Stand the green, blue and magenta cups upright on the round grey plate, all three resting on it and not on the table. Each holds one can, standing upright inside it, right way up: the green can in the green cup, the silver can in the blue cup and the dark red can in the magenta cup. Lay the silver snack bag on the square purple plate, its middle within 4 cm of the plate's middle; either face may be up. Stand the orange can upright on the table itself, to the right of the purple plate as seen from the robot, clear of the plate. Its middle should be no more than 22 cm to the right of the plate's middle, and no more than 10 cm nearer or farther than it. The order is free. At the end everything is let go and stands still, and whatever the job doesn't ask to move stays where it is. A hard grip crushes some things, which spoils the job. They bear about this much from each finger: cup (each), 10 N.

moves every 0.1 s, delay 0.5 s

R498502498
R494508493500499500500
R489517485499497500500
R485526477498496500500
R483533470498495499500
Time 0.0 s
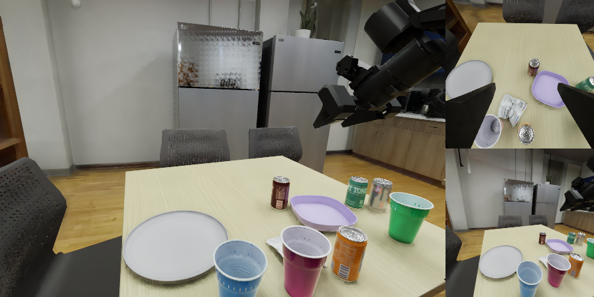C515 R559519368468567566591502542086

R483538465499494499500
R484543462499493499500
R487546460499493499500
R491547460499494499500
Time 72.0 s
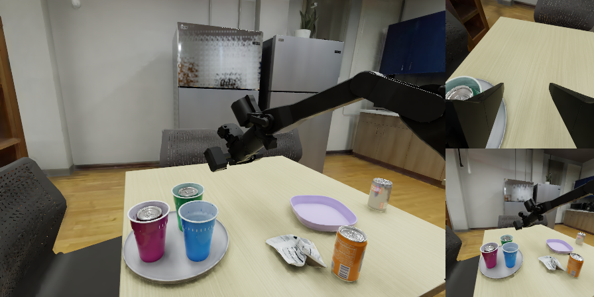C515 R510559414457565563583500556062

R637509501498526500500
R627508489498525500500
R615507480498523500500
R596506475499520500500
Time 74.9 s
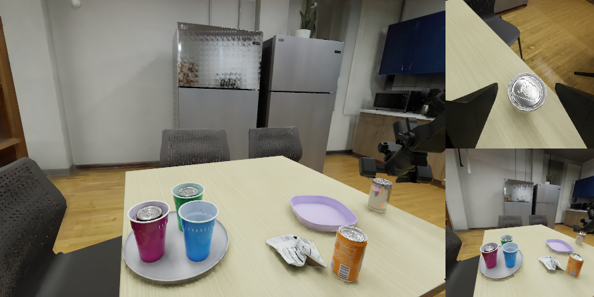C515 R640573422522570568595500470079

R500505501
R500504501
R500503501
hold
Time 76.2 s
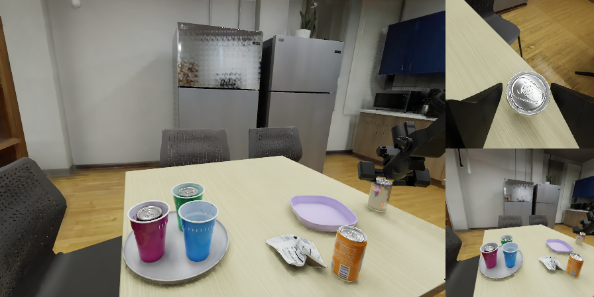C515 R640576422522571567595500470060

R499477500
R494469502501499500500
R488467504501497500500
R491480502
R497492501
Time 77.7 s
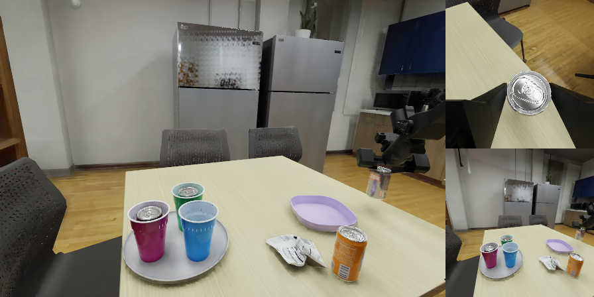C515 R637565423520571567596500472054

R382480496501476500500
R373479484501474500500
R369477470500473500500
R370477456500472500500
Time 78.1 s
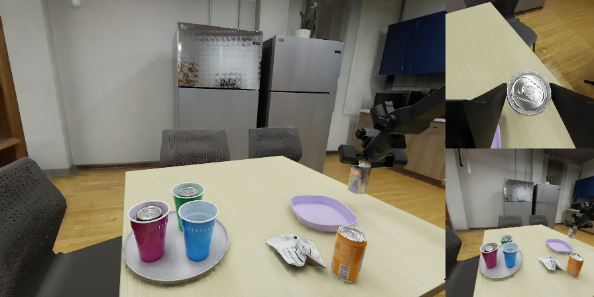C515 R617562427510571570599500486054

R376477443500472500500
R384477432500472500500
R396478425500474500500
R410480421501475500500
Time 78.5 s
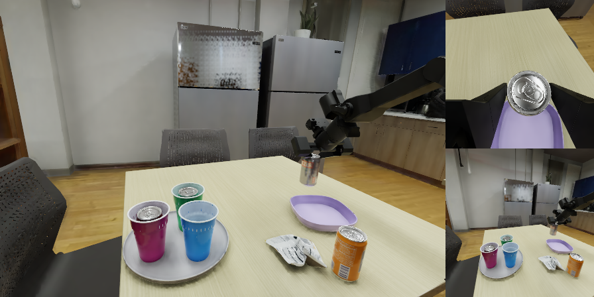C515 R569554424486571569598500520054

R426482422501478500500
R442484429500481500500
R457486439500484500500
R471490455500488500500
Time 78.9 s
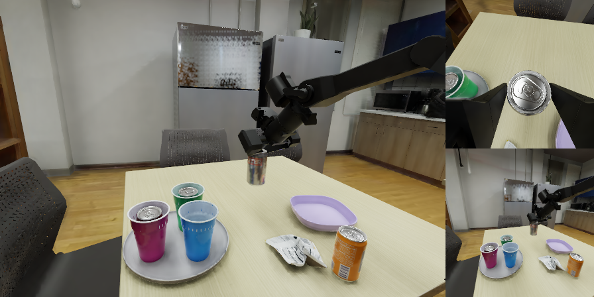C515 R515544397458571557580500560054

R483494472500493501500
R494497490
hold
hold
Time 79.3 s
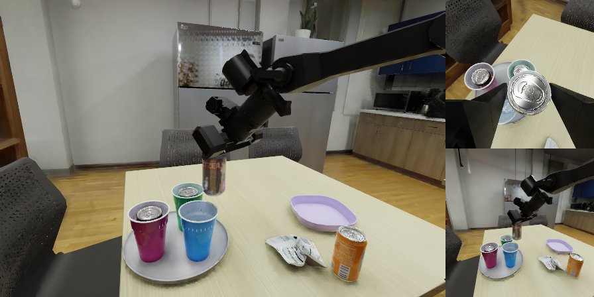C515 R490538368444571543561500580054

hold
hold
hold
R500506500
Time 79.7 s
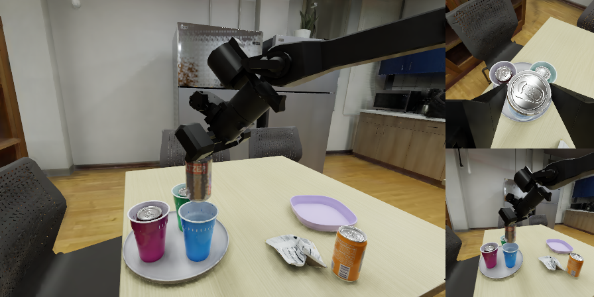C515 R486537361441571539556500583054

R500512500
R500515499
R499511499
R499512500
R499513500
R500515500
R500512500
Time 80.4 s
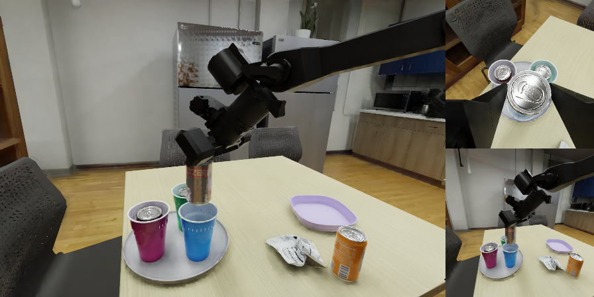C515 R486540361441571539556500583054

R500513500
R500514500
R500515500
R500512500
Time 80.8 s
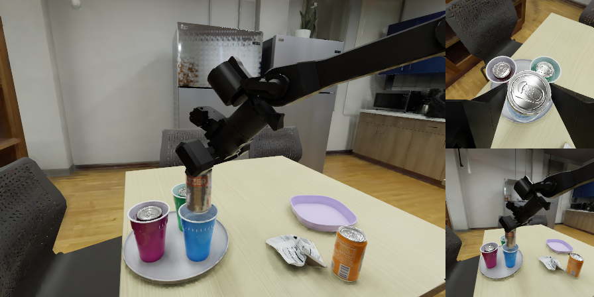C515 R486545361441570539556500583054

R499512500
R499514500
R499514500
R500512500
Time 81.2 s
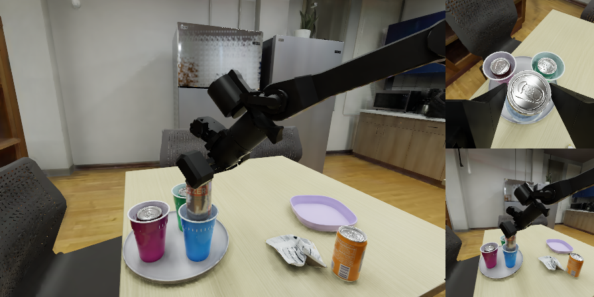C515 R486551361441570539556500583054

R500511501
R500511500
R500510500
R500509500
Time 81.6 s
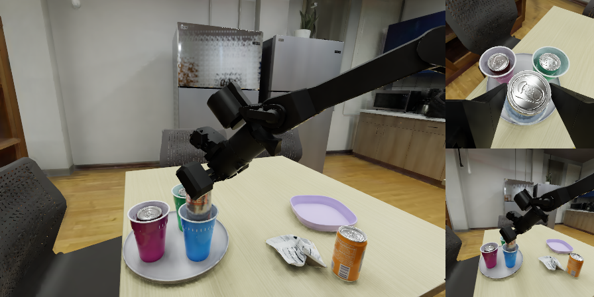C515 R486556361441570539556500583054

R500508500
R500507500
R500505499
R500505500
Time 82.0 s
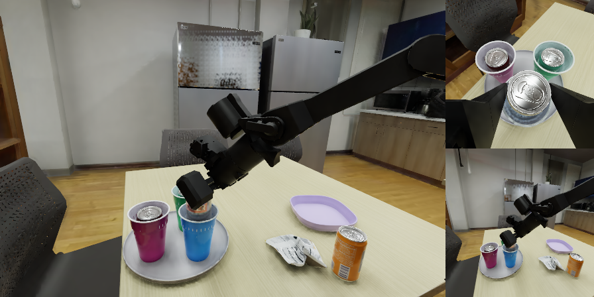C515 R486560361441570539556500583054

R500504500
R500505500
R500505500
R500505500
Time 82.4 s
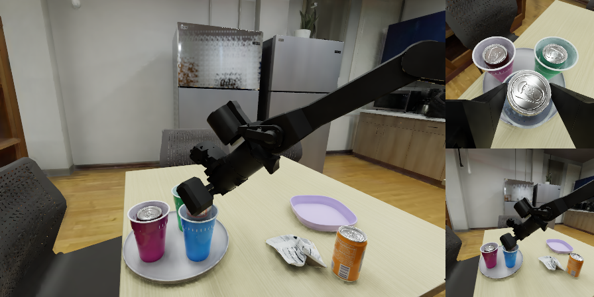C515 R486562361441570539556500583054

R500505500
R500505500
R500505500
R500505500
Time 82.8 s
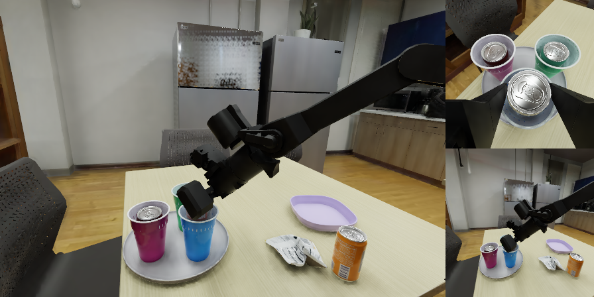C515 R486564361441570539556500583054

R500505500
R500505500
R500504500
hold
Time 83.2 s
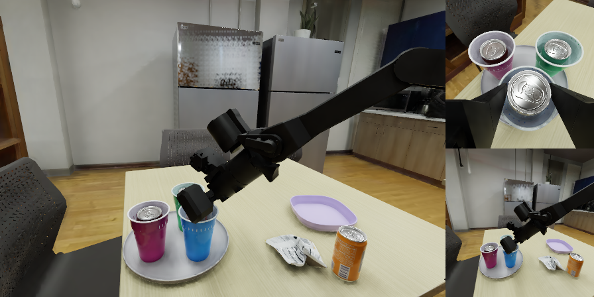C515 R486566361441570539556500583054

hold
hold
hold
R500500500501500500514
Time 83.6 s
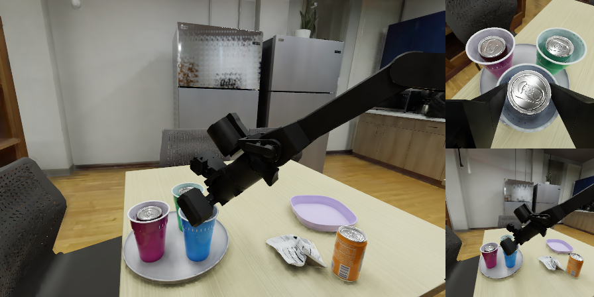C515 R486568361441570539556500583054

R500500500501500500509
hold
R500501499500500500495
R500502499500500500505
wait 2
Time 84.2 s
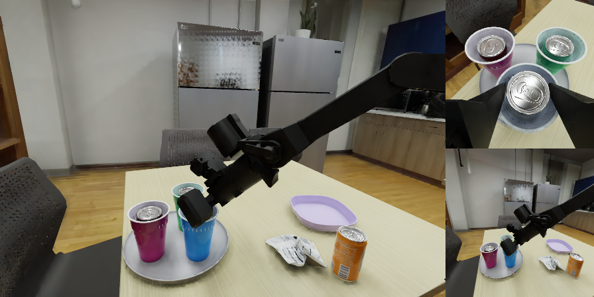C515 R486567361441570540556500583068

hold
hold
hold
R501490500
